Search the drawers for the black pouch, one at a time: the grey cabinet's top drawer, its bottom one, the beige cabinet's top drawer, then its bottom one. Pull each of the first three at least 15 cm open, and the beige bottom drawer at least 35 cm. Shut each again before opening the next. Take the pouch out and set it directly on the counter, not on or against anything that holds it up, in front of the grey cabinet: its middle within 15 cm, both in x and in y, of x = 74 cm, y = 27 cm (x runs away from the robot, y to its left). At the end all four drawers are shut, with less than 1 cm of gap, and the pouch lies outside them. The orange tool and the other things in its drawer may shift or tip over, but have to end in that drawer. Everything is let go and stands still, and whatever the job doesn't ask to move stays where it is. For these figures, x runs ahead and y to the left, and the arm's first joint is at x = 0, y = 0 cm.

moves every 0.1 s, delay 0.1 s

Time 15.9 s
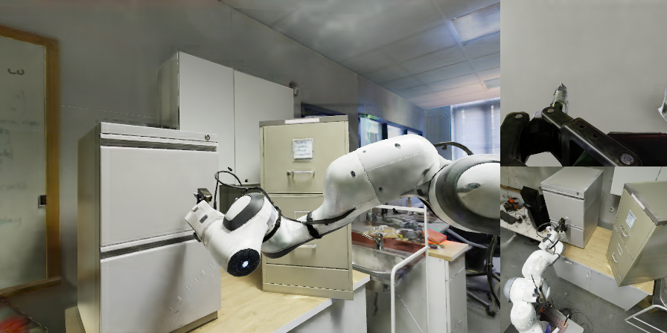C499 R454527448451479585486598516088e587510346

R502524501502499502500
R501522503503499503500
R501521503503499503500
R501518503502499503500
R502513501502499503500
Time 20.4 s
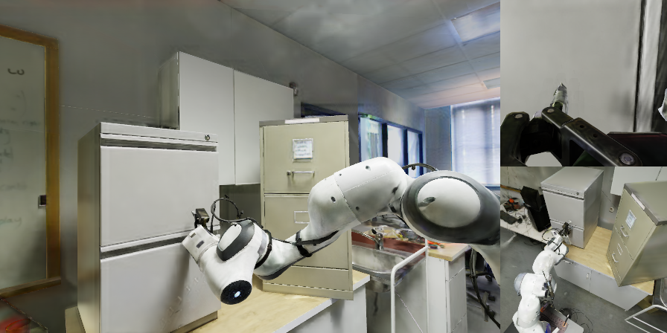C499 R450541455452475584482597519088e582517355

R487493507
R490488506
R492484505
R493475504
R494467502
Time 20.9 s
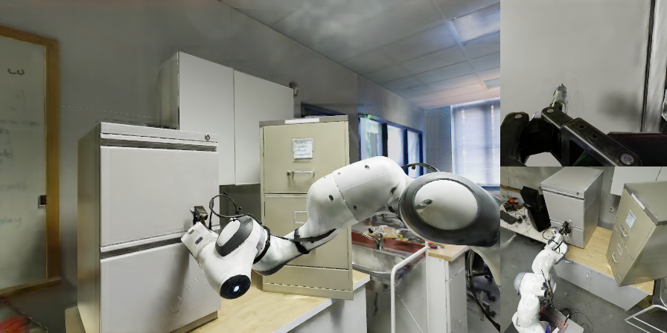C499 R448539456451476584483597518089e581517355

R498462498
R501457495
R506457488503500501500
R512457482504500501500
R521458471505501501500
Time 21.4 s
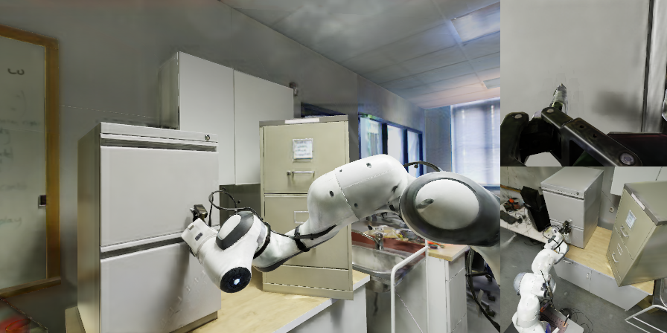C499 R448539456450480585485598514089e581516353

R530458461505501502500
R537458453505501502500
R541458448505501503500
R543458446506501503500
R544458445507501503500
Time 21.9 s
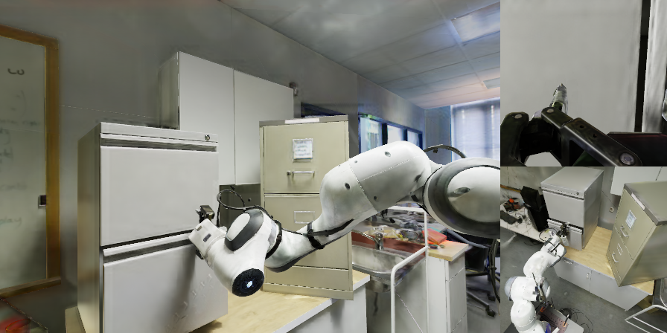C499 R456539448450482585487598512089e587510344

R543459445507501504500
R542459446507501504500
R534459455507501504500
R530459459507501504500
R525459464507501504500
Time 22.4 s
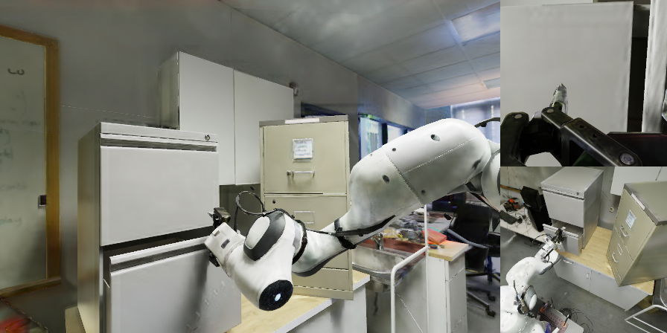C499 R468539434450483585487598512089e595504328

R522459468507501504500
R519459471507500504500
R516459474507500504500
R513459477507501503500
R511459479507501503500
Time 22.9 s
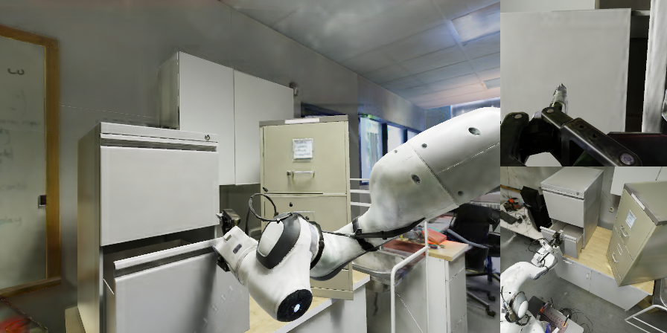C499 R475539427450482585486598513089e599502319

R510459481506501504500
R510459481506501504500
R509459481506501504500
R508459483506501504500e514500480
R505459486507501504500e512500483
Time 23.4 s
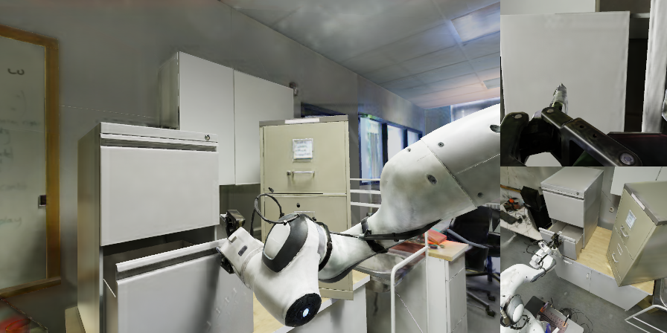C499 R478539424450482585487598513089e601502315

R503459488507500504500
R502459489507501503500
R501459490507501503500
R501459490507501503500
R501459490507501503500
R501459490507501503500
R501459490507501503500
R501469490507501503500
R501479491507501503500
R500489492507501503500
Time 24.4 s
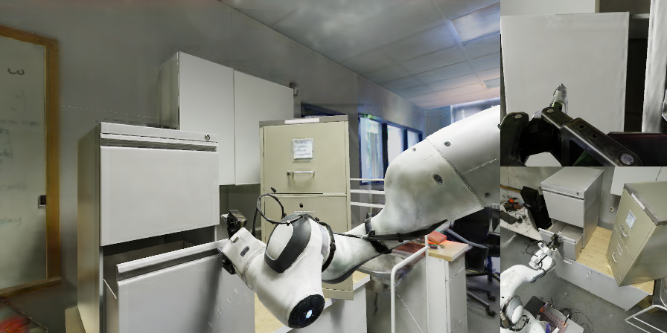C499 R479539423450482585486598513089e602502314

R499499493506500503500
R495501497505500502500
R490503501504499501500
R485502503
R482503506
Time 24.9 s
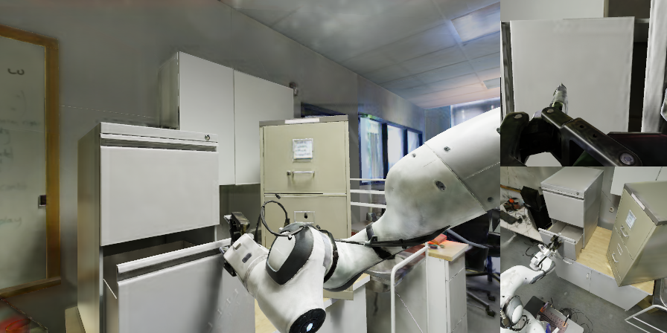C499 R480539423452477585484597518089e602502314

R480503508
R477502510
R473501515
R470501519
R465501526
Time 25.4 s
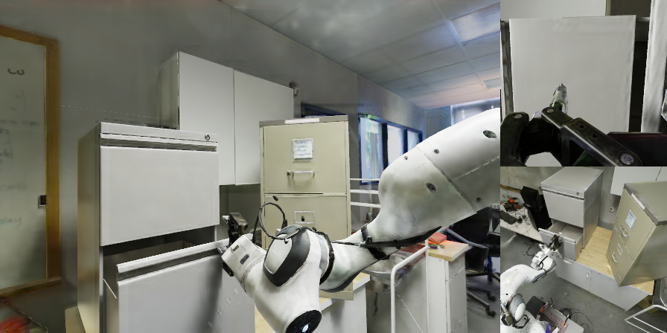C499 R479540424452475584483597519089e600502317

R459501533
R452501541
R447501546
R452501540
R451502542
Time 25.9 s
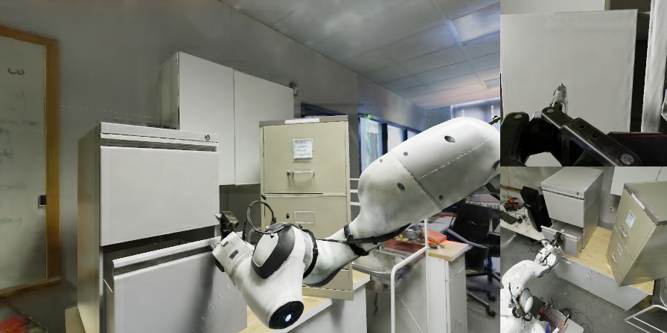C499 R473540431452475584483597518089e596503325

R450502544
R456502537
R454502539
R452502542
R457502536
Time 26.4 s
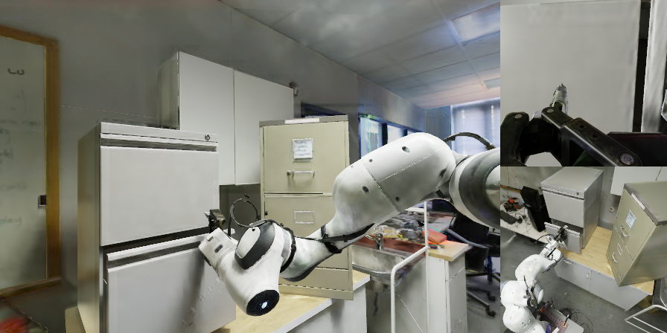C499 R462540443452475584482597519089e589507339

R457504537
R457506537
R459507534
R462508531
R466509526
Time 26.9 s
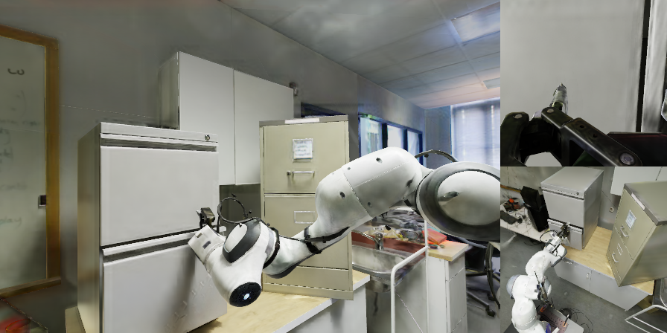C499 R454540452452474584482596519089e583513348

R470510522
R473510518e479520518
R476511516e480518515
R478512513
R479513512
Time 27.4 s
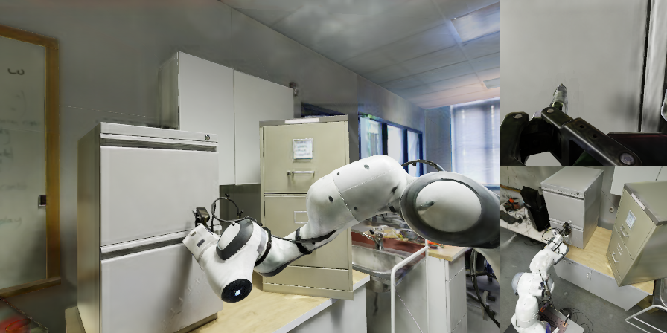C499 R450540456452474584482596520089e580516352

R483515508
R487517504
R493516498
R498515492
R506516484
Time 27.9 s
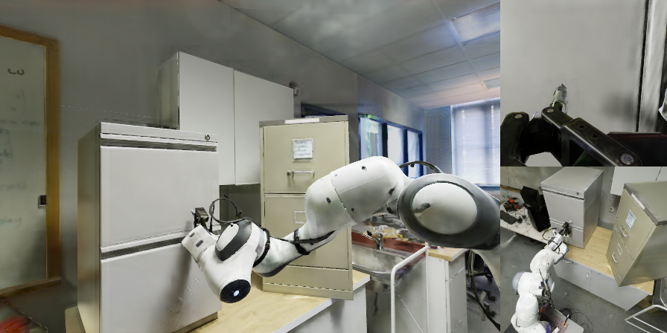C499 R449540457452474584482596520088e579516352

R513516476
R523515468498500498500
R532511465
R529505472
R536498479498506499500
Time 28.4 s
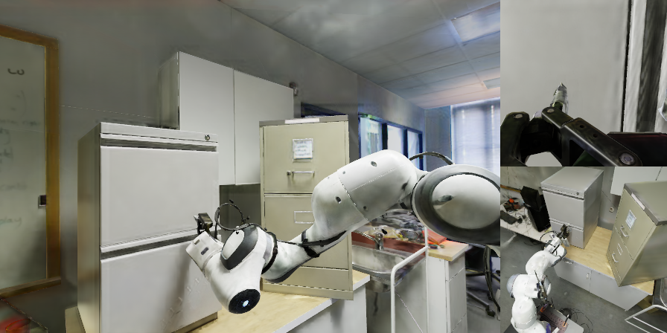C499 R453544450451475583483597519088e582513348

R543495486497509499500
R545494490497511499500
R546491499497513498500
R546488507496515497500
R546486514495516496500
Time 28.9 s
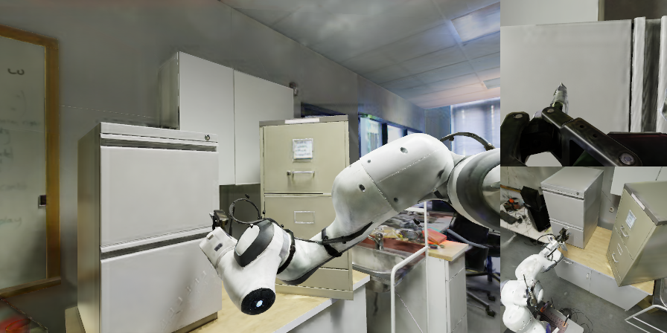C499 R468541446460478589483597516088e589507337

R533490512496512496500
R530491513496512495495
R530492516495513495495
R534491519494515495495
R525492515495511496500
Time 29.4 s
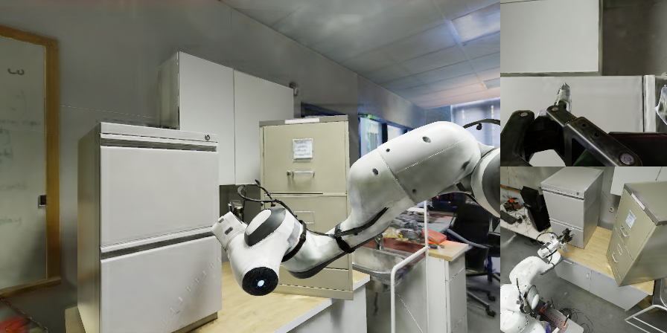C499 R484535451476483596487598514083e594505332

R525490516495512496500
R526488518494513496500
R530486522493515496500
R521489518495511496500
R522488519495511496500
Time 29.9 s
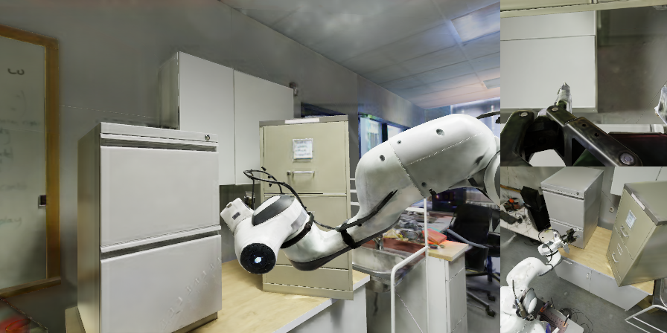C499 R497530458492488599490599511083e596504329

R524488521494513496500
R529487524493515496500
R520489519494511496500
R520489520494511496494
R524489521493513496494
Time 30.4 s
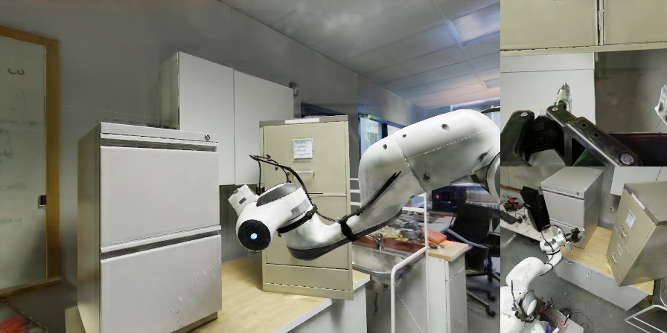C499 R509525464508493599492599508082e597504329

R528487524492515496500
R519491520493511496500
R518491522492511496500
R521492525492512496500
R525491528491514497500
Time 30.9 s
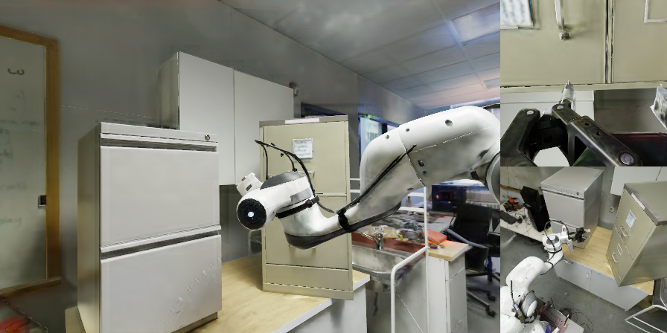C499 R522518469524497597495600504077e597504330

R516495525492511497500
R516495527491511497500
R518495528491512497500
R523493531490514497500
R515496528491511498500
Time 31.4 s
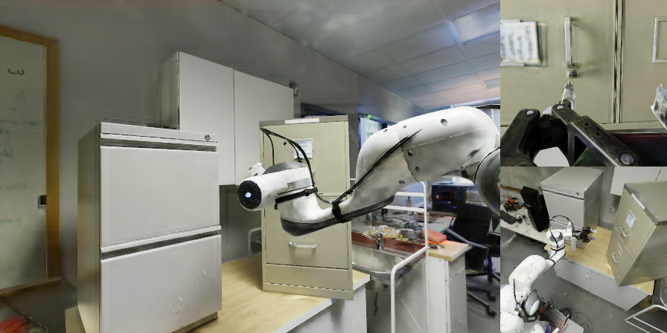C499 R535512475540501592496600500077e596504334

R515496531491509498495
R516496534491508498495
R520494537491508498500
R514497532491506499500
R512497536492503499500
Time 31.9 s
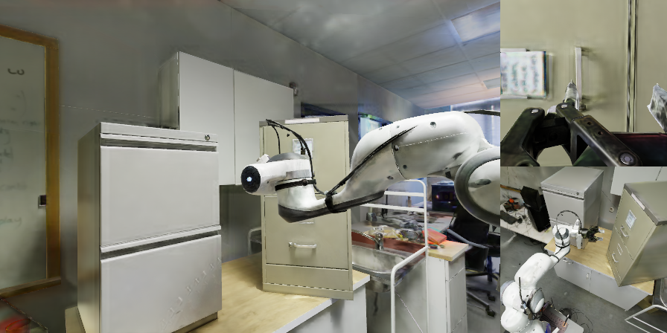C499 R546507483551505586497600496072e595506340

R511496540492500499500
R512495545492498499500
R507498540492497500500
R503498540493494500495
R498500539494492500495
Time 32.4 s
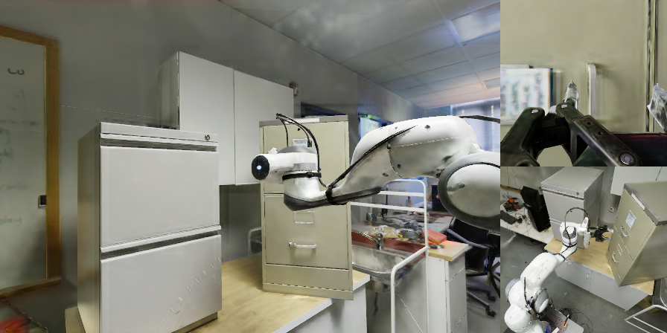C499 R555502493553508584497600493071e595508345

R496500538494491500500
R496501535494492500500
R495502532495492500500
R493504527495493500500
R492505525495494499500
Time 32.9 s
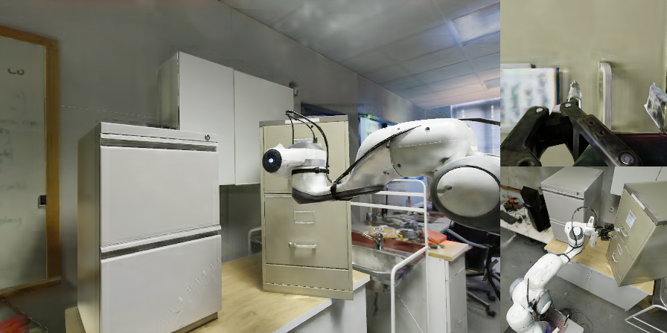C499 R558499502547509588496600491067e596509348

R491506523495494499500
R491506523496494499500
R492506523496493499500
R493505523496493499500
R493505521496494499500
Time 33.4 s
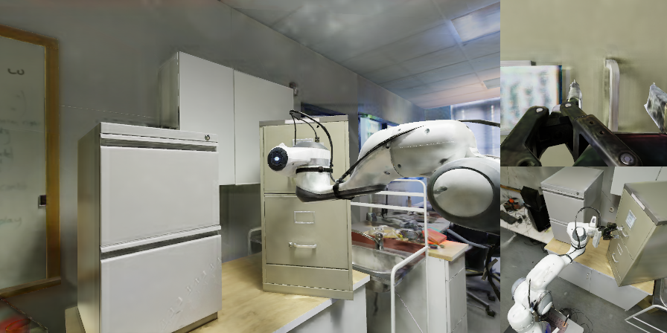C499 R558498506542510590496600491067e597509350

R492506518496496499500
R490507515496497499500
R489508514496497499500
R489508513496497499500
R489508513496497499500
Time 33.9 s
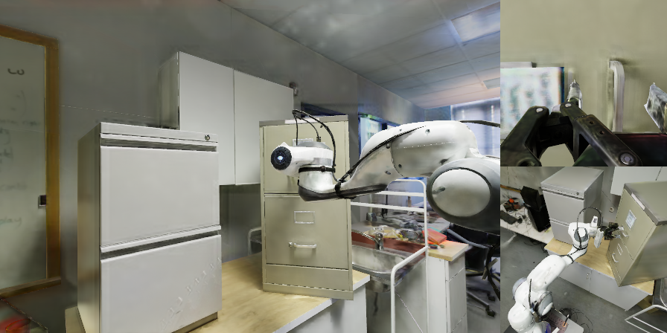C499 R559498507541510591496600491067e598510350

R491506512497498499500
R493502509
R496499505
R499498501
R501498499
